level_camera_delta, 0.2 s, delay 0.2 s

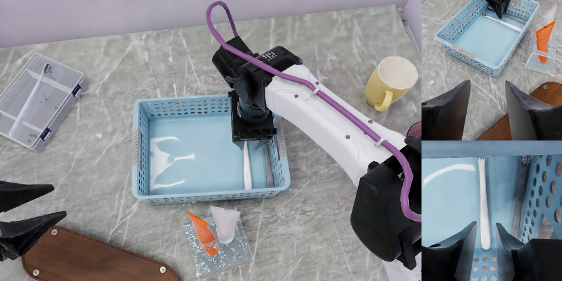R 79 696 288, 1 99 14, 100 -1 3, 24. L -232 520 121, 81 21 55, 56 0 -83, 44. Camera 743, 0 92 39, 100 0 0

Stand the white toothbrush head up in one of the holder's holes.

R497531503502500502499 L500500500500500500501
